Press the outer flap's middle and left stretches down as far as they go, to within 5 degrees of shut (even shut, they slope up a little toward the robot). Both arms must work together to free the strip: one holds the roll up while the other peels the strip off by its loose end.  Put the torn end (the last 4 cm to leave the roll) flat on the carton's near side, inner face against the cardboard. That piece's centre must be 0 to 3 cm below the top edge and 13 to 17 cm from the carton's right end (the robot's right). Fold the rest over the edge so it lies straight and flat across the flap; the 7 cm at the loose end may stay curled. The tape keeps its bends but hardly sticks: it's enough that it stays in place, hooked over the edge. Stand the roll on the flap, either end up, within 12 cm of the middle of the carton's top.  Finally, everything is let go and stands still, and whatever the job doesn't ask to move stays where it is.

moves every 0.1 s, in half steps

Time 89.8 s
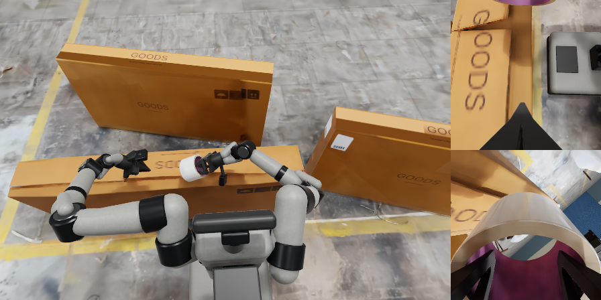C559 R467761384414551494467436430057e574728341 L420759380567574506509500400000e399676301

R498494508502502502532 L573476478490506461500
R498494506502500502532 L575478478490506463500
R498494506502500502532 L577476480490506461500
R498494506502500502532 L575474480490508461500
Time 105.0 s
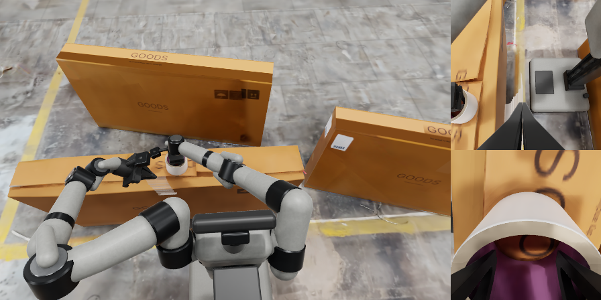C559 R441785404488599493477504597055e506702350 L438717352571570504506500400000e414646268

R500496504
R500496504
R500498504
R502474504
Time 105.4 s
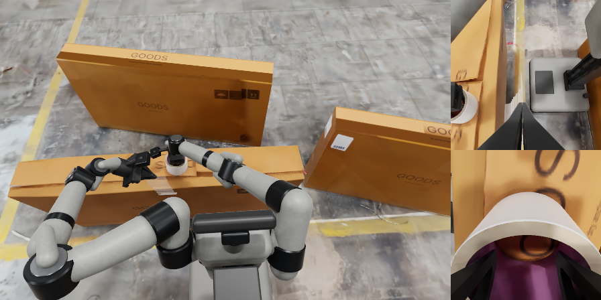C559 R441785404488599493477505597055e506702350 L438717352571570504506500400000e414646268

R506452506
R516434509504502502500e559496525
R527432512508504502500e574500530
R500500500500500500500
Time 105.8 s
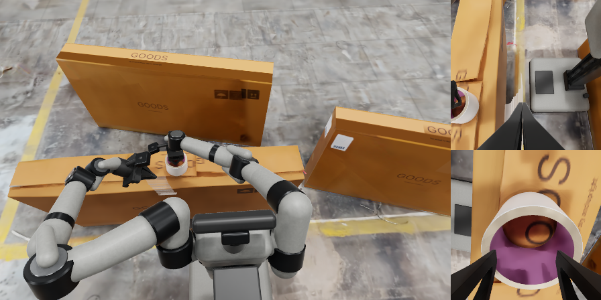C559 R442775403485599493477504597055e515701354 L438717352571570504506500400000e414646268

R500500500500500500500
R491492487
R490474499506498502500
R501492510
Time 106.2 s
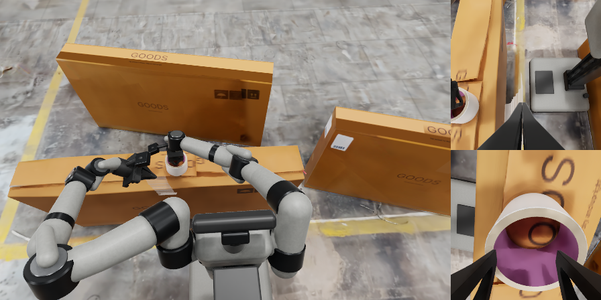C559 R441775401485598491476505597055e515701354 L438717352571570504506500400000e414646268

R502496508
R500496508
R504474508
R508452508
R518434505504502502500
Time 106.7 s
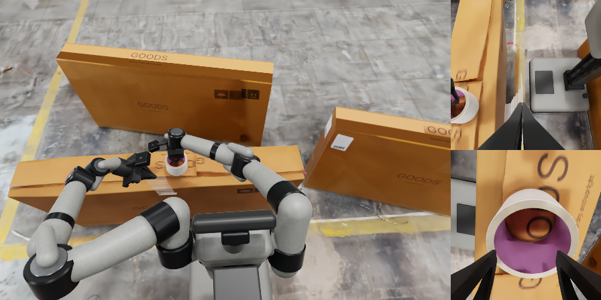C559 R442769402484599493478504597055e518700355 L438717352571570504506500400000e414646268

R528434500504504504500
R557462491506512508500
R575486488505518510500
R583504485507520512500
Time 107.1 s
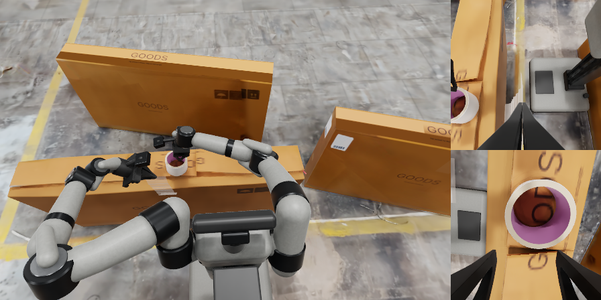C559 R451760399477597498485499599055e534701358 L438717352571570504506500400000e414646268

R585508485507522512500
R579502483507522514500
R575498484507522514500
R577498484507520514500
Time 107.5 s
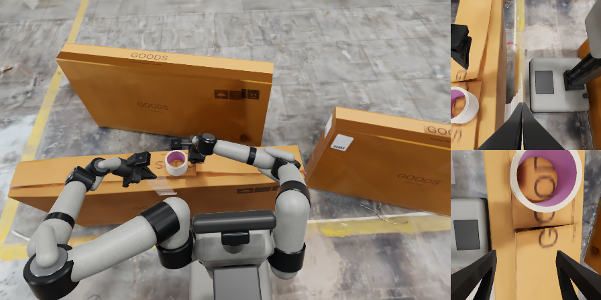C559 R466760395468594507499493600055e553711356 L438717352571570504506500400000e414646268

R577502480505520514500
R577500482505522514500
R575504478507522512500 L530506504
R574508474507520512500 L558512507
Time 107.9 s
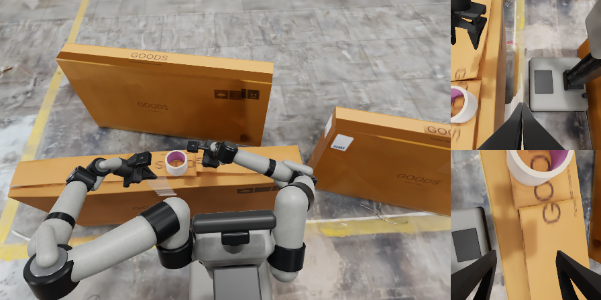C559 R479759391459590515513489599055e568721347 L441718352570571504506499400000e414646268

R574512474505520512500 L584516509
R551510489504514508500 L554508507e490516499
R549510487506514508500 L550508507e488518501
R557504483509516511500e554526439 L557510513
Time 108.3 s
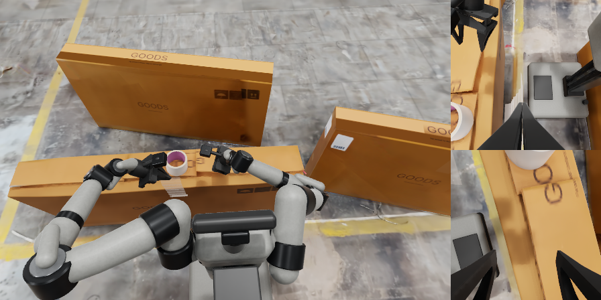C559 R488761387455587521522489597055e577729338 L450720353571571503507498400000e413648268

R574510476509520513500e572510428 L579510515
R547514481502512506500 L554506505
R547510483504512506500 L550508507
R551502481507516512500 L560514510
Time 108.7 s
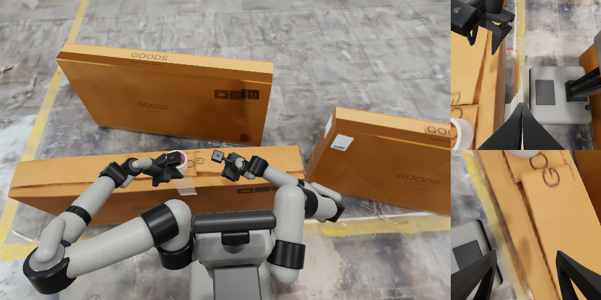C559 R499763382450581529534488593055e590725327 L462723355571571504507499400000e410651272

R583506483509522511500 L584512509
R563506492508514502500e559386477 L556506505e485524521
R557506487506514502500 L550508507e487526523
R557500485509516511500 L557508515
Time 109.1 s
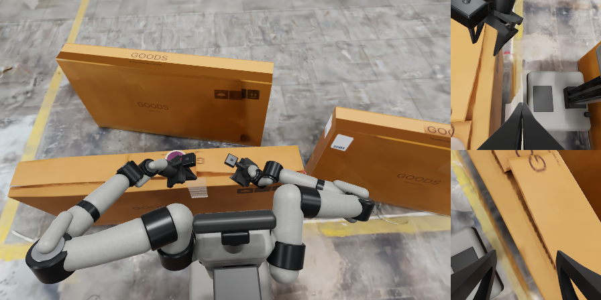C559 R510764379448576538545486588055e603704321 L474726356571571503507498400000e407655277

R578510475507520510500 L579506517506502500500
R553506485504514504500 L556504503
R551500491506514504500 L554506503
R555498483509514511500e506430462 L562510510
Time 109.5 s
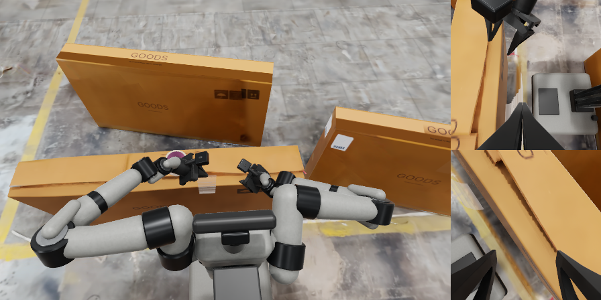C559 R520765374446571545554488583055e608690313 L484728358570572505507500400000e405658286

R576508472507518510500 L586510507
R557506491508514502500 L560502500e509500547
R550516499508514502500 L556502503e517494547
R547532487505514510500 L563494522506500498500
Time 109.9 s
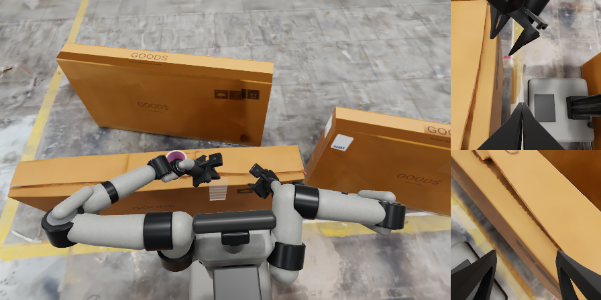C559 R528766372446566553561487578055e608681308 L493732358570571502507496400000e405660295

R567546482503518510500 L587494523506504498500
R545530489502512504500 L554504503
R537532492504510504500 L549504511e519502551
R538542496506510508500 L557506517e528502562
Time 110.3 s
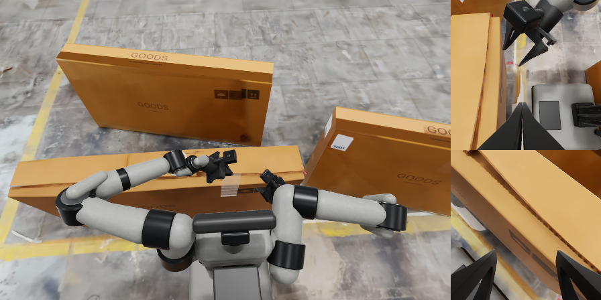C559 R539774370448561560569489571055e609682306 L507732362570571504506499400000e408663310

R555562491504514508500 L579506517
R528538494504508506500e496520508 L554502503
R522532497506508506500e493522510 L550502509
R531530510510510509500 L557504517
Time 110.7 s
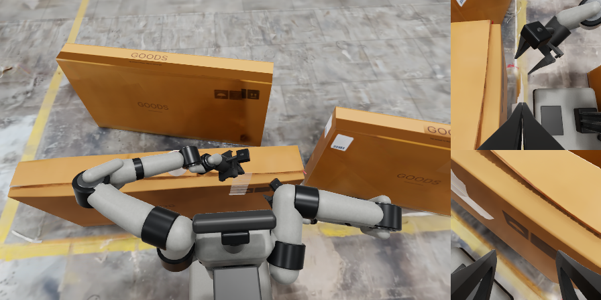C559 R547784367449558564575493566055e608687307 L518733364570572504505500400000e414665321

R545540515512514509500 L579504519
R528532500504510506500 L554502505e533508544
R524536495504510508500 L549502511e534508540
R534538504507512510500 L557502523
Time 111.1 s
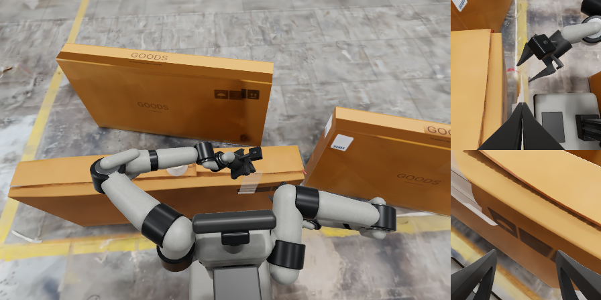C559 R554791368451552570579494561055e608693308 L528735367570572503505500400000e421668332

R552556501506514508500 L575504526
R547560493503516510500 L569502526
R542556496505514512500 L558502535
R540556496505514512500 L553500545
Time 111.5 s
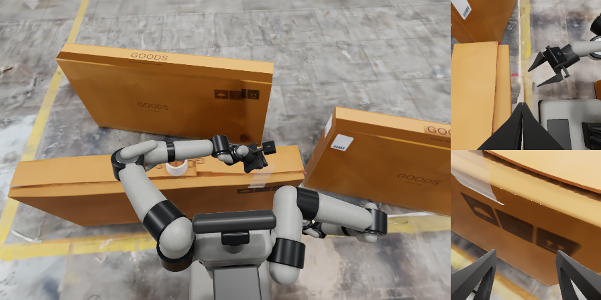C559 R564801367455548576585496553055e607703308 L539736373570572504505500400000e430671341

R522534495504508508500 L551500551
R500512498 L549500553
R492496504 L537498546
R494494508 L535498548
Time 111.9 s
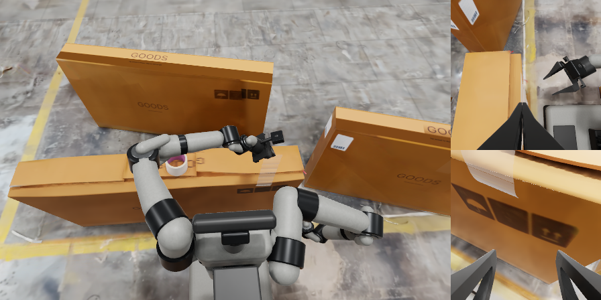C559 R568806366457547577587498550055e607708307 L548736385570571504506500400000e440675347

R494494506 L537500552
R496496508 L533498550
R496496506 L528498540
R498496506 L522498533e525520514
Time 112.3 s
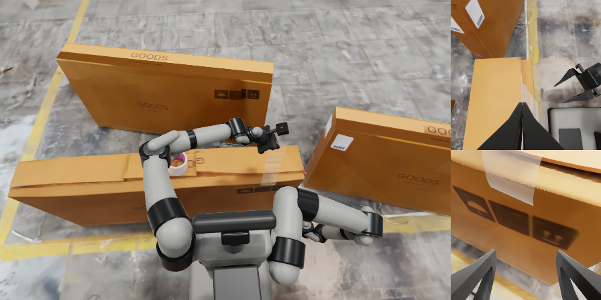C559 R567806366456546578587498550055e607708307 L553736395570572504505500400000e447677351

L518498535e521518511
Re505502490 L517500525
Re505502488 L511498521
R501506490 L509494517
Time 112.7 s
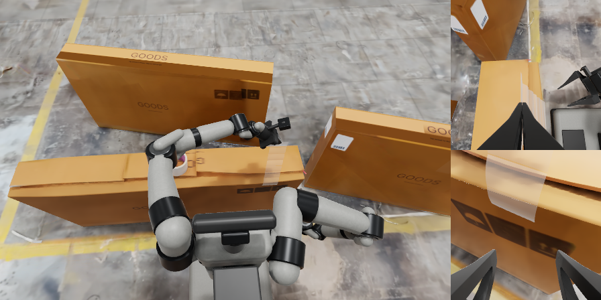C559 R566803369456543579587498549055e607708307 L555737400570572504505500400000e451679352

R503514480494500498500 L507494514
R502506494 L507494512
L509492513
L507494512
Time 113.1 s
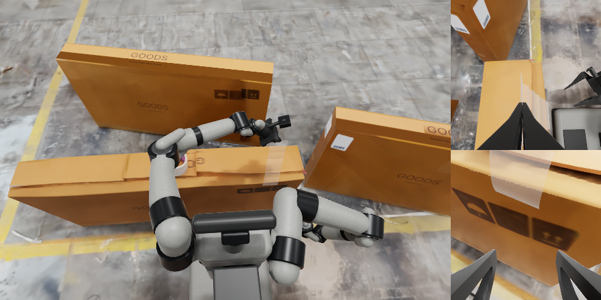C559 R567805367457545578587499549055e607708306 L555737402569572504506500400000e453679352

R500496504 L509494513
R498496504 L507494510
L508492506
L508492502
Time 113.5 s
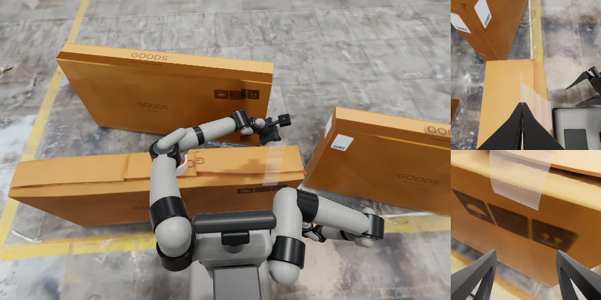C559 R567805367457545578587498549055e607708306 L555737404569572504506499400000e454679353

L506492500
L506492500
L506492502
L504492502
L504494500
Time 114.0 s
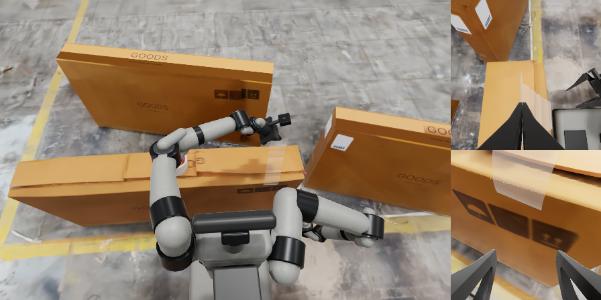C559 R567805367457545578587499549055e607708306 L556737404569572504506500400000e454679353

L504496498
hold
hold
hold
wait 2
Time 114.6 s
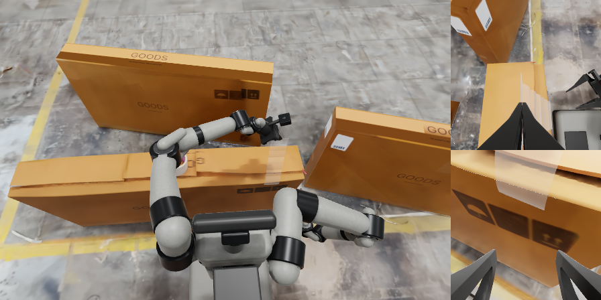C559 R567805367457545578587499549055e607708306 L556736404570571504506500400000e454679353

R487506511498498502460 L504500498
R477510525498498502460 L506500496
R468512534498500502460 L508500496
R466510540500500502480 L510500493
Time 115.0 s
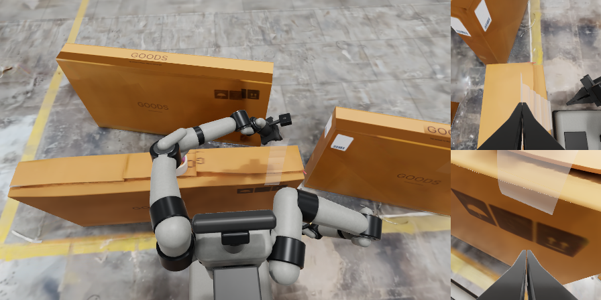C559 R564807369456547577586499550001e607710307 L557736404570571503505500400000e454679353

R468510538 L510500493
R470508534500500502500 L508500496
R481508523 L506502496
R491504523 L504502496
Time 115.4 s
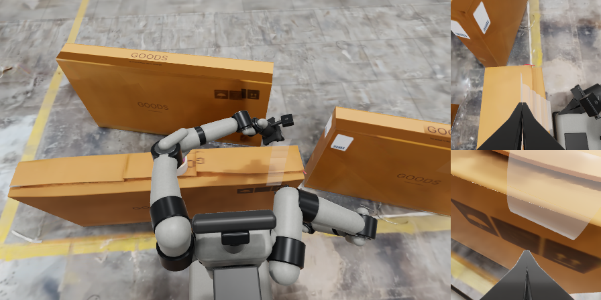C559 R558809375455547576586500551000e605714308 L558736403570571503505500400000e455679353

R498502526 L504504498
R501500522 L504504496
R499498518 L502502496
R499502514
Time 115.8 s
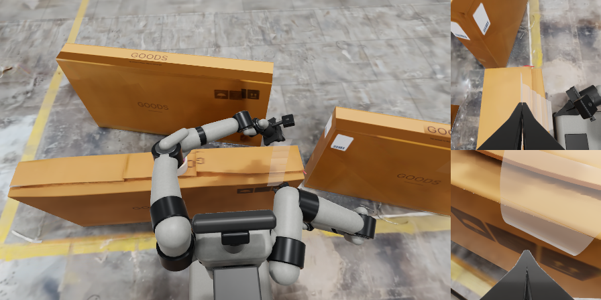C559 R557809378455547576586499551000e605715309 L559736402571571503504500400000e455680353

R501500516
R501500516e502508494 L498504500
R499500516e502508492 L498504500
R494500506
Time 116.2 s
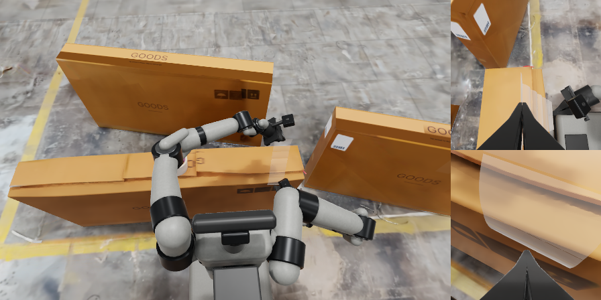C559 R558808383456546577587498550000e605716309 L559736402571571504505500400000e455680353

R496504500 L498504500
R500502504 L498504500
R500500504
hold
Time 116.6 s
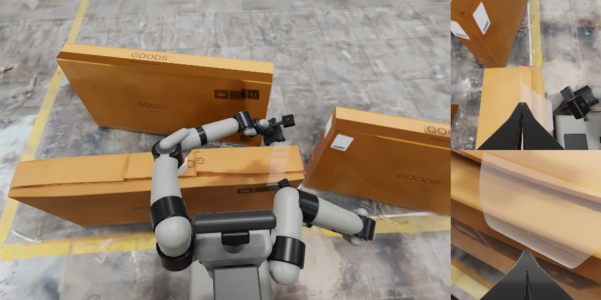C559 R558808382456546577586499550000e605716308 L559736402570571503505500400000e455680353

hold
hold
hold
R500502504 L499508514504500500500
R500500508 L496514528510500501500
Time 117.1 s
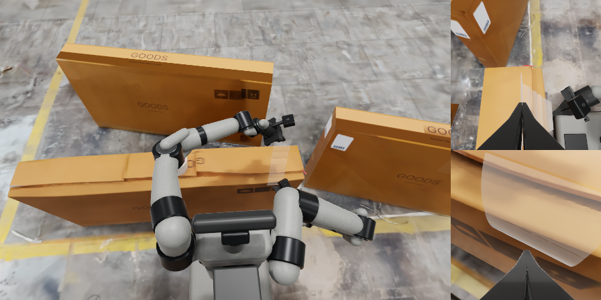C559 R557809382455547576586500550000e605716308 L559737403570571505506501400000e456680353

R500500508 L495528550516500499500
R500500506 L498534562520502497500
R500500504 L502528540514502499500
L504530532514504499500
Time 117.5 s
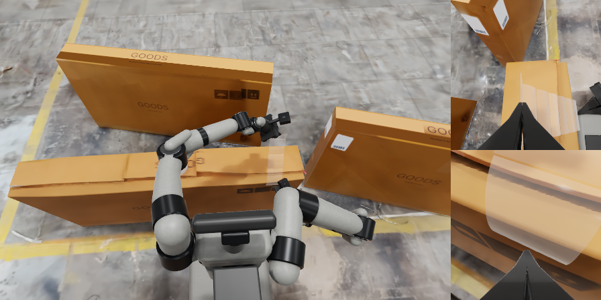C559 R557809383455547576586500550000e604717308 L558742414569571513508511401000e459684354

L508536541518506499500
L502536538514504499500
L502542532514504499500
L506546536518504499500
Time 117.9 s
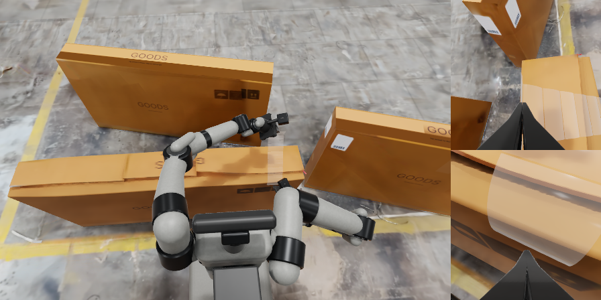C559 R557809383456547577586500550000e604717309 L557748421569570520507520402000e462687355

L504542528516504499500
L504546526516504499500
L508552531520504499500
L507546524516504499500
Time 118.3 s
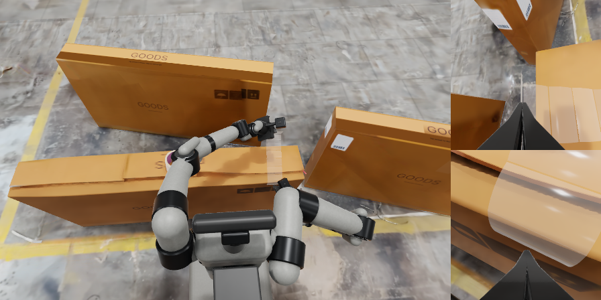C559 R557809383456547577586500550000e604717308 L556760429568568527507531405000e468694355

L507546520516504497500
Re503504488 L511552521522506497500
Re505504488 L509540513516504499500
R500496502 L507536510514502499500
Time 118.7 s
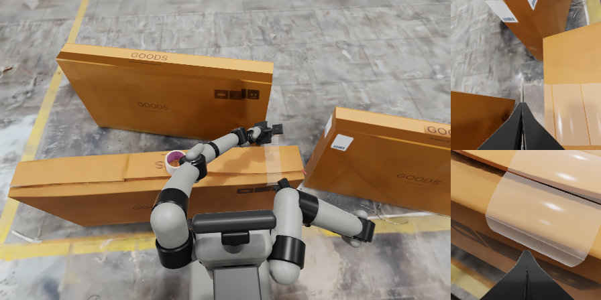C559 R557810383456547576587500550000e604718307 L556771433567566534505541409000e473701354

R502496504 L511534511518504497500
R500496504 L510530505516504497500e516530495
R498498506 L506526502512502497500e510528495
R498498506 L510522501512504497500
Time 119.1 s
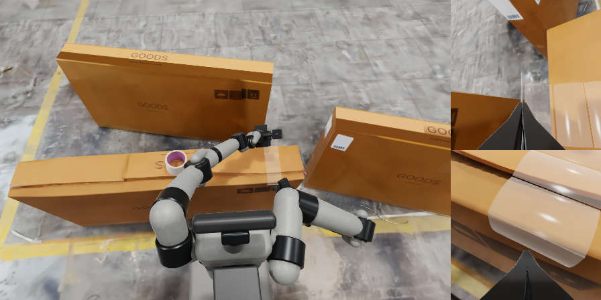C559 R558810383456547576587500550000e605718308 L556778434567563539505549413000e476706353

R498496506 L510522503512502497500
R498496508 L506514502510502497500
R498496506 L510508501508504496500
R498496506 L510504501508504496500
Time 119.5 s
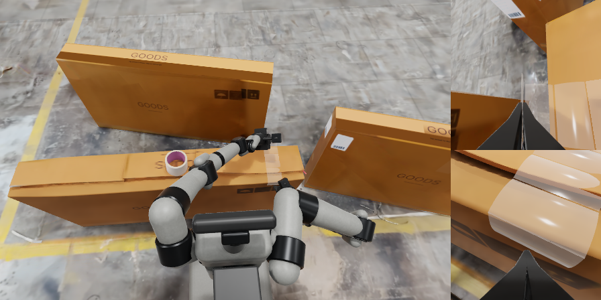C559 R558810383456548576587500550000e605717308 L557783434567561542505553415001e480708352

R498496506 L508504498508502498500
R498496506 L508502498508504498500
R498496506 L508500500506504498500
R498494506 L506502500506504496500
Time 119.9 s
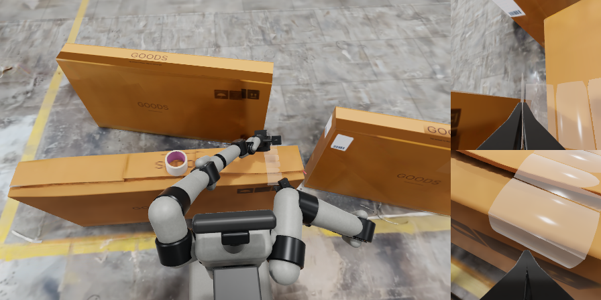C559 R558810383456548576587500550000e605718307 L557785434567560543505555416001e482710351

R498494506 L506500500506504496500
R498496506e503504490 L506500500506504498500
R498496506e503506490 L506496500
R498494504 L506494498
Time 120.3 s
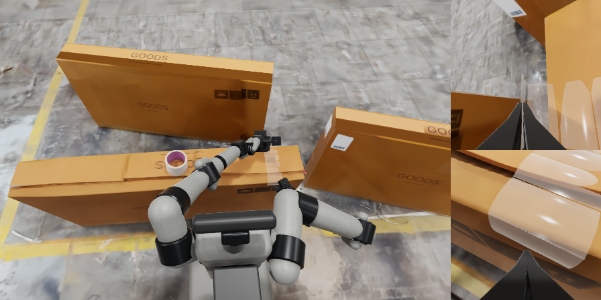C559 R558810383456548576587500550000e605718306 L557786435567560544504556417002e482711351

R498494504 L504494498
R500494506 L504492498
R498494506 L504494498
R500494506 L504494498
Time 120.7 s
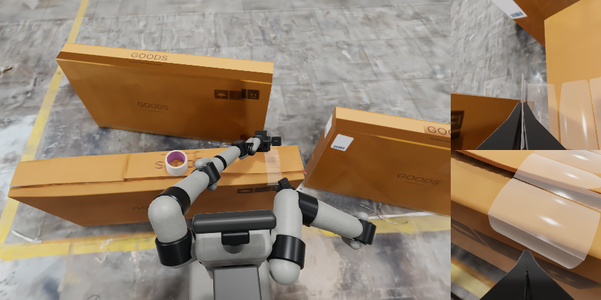C559 R558810383456548576587500550000e605718306 L557785434568559544504557418002e482711351

R498494506
R498494506
R500494506
R500494506
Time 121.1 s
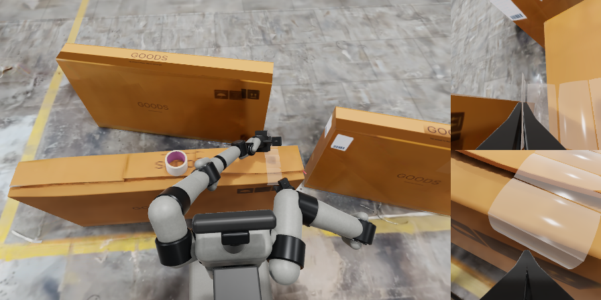C559 R558810383456548576587500550000e605718306 L558785434568558544504557418002e482711351

R500496504
R500494506
R500494506
R500496506 L500500502500498500523
R498494506 L500500502500498500523
R500494506 L498502500500500500518
R502496506 L500504498
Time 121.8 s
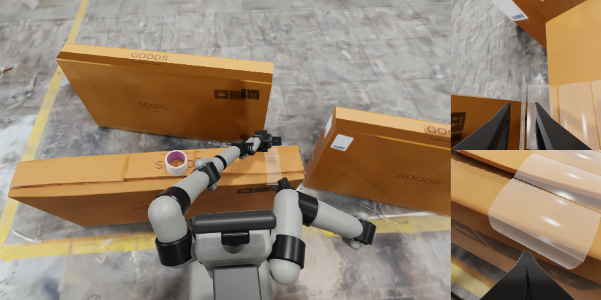C559 R557810383456548576586500550000e605718306 L558784435568558544504558418023e482711351

R504496504
R504496506
R504496506
R504496506 L485488489
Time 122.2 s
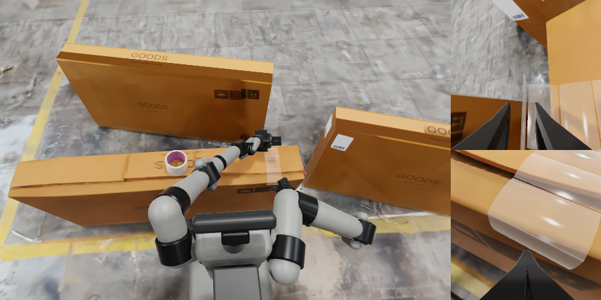C559 R557810383456548576586500550000e605718306 L557784435568558545504558419023e482711351

R504496506 L471476480
R504496506 L453458483
R504496506 L432460490500494504500
R511490485 L427468484494492506500
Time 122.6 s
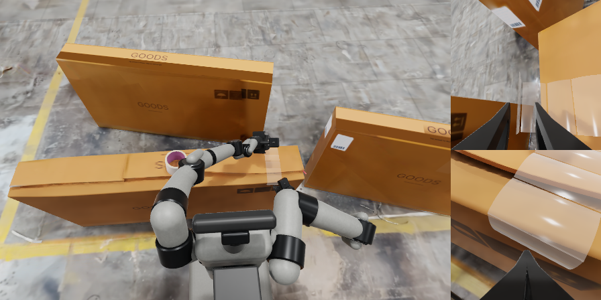C559 R557809383455547576586501550000e605718306 L553777427571557542504556417023e469704352

R520482461 L434466470488496503500
R523486453 L445470475490496503500
R534506440494502498500 L445474477488496505500
R530514434492500500500 L450480471486496505500
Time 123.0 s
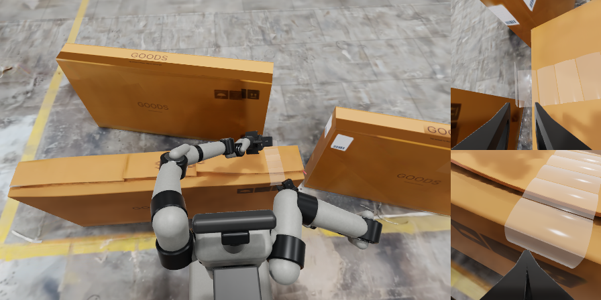C559 R561803379455543578586499551000e607713305 L545770421571560538505550413023e455696353

R530518434490502497500 L458480471488498503500e446474491
R525518443492502498500 L461488478490498503500e456482491
R517516455494502498500 L471494486492496504500
R517516457494502498500 L482502493494496506500
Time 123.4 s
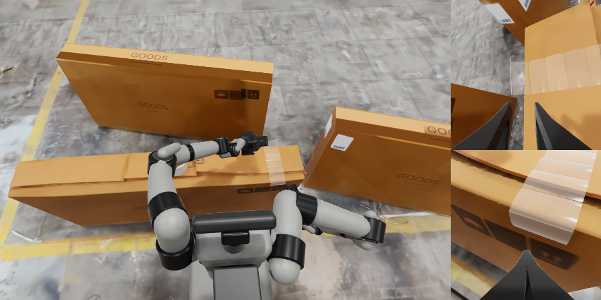C559 R564803374455544578586499551000e608710304 L540767417571561535505545411023e448692351

R517516455492500498500 L492504498
R517516457492500498500 L494508496
R512516459492500500500 L494508496
R508514462494502500500 L494508496
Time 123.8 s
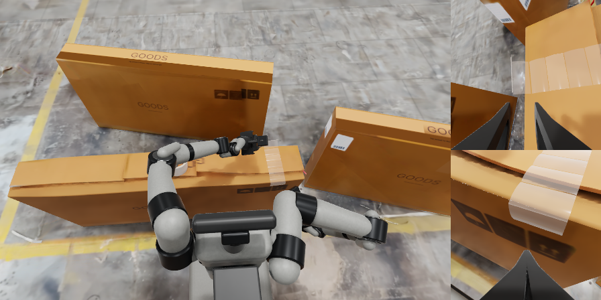C559 R566803371455544578586499551000e609708304 L539766417570562535505545411023e448691351

R508516462494502500500 L494508496
R508516462494500498500 L496506496
R510516463492500498500 L496506498
R510516465492502498500 L496504500
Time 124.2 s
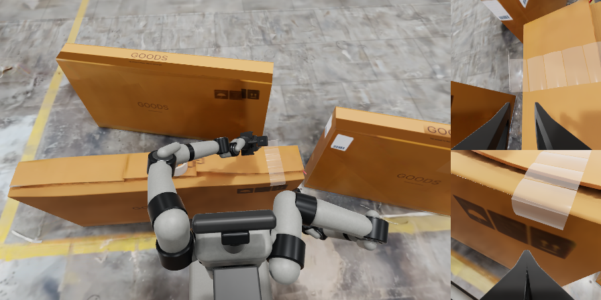C559 R567802369455544577586499551000e609707304 L539767417569563535505544410023e448691351

R508516470492502500500
R506516472494502500500
R504516474494502500500
R506518474492502498500
